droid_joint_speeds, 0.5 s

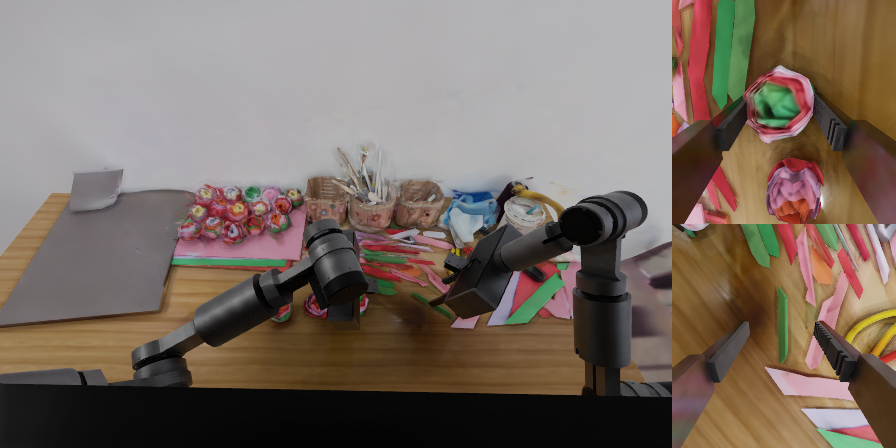R joints 129 -81 -98 -102 34 122 -29, 457 -214 70, 20 28 -94, 81 -58 0, 55. L joints -112 -118 153 -80 -3 100 24, 456 -44 23, 18 -20 -96, -98 2 -19, 46. Torso joints 543. Base. Head 0 50. Camera 143 0 653, 64 0 -77, 2 -100 1

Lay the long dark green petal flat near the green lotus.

[0.00, 0.00, 0.00, 0.00, 0.00, 0.00, 0.00, 0.40, 0.00, -0.06, -0.04, -0.04, 0.04, 0.09, 0.03, 0.33, 0.000, 0.000, 0.000, 0.000, 0.00, 0.00]
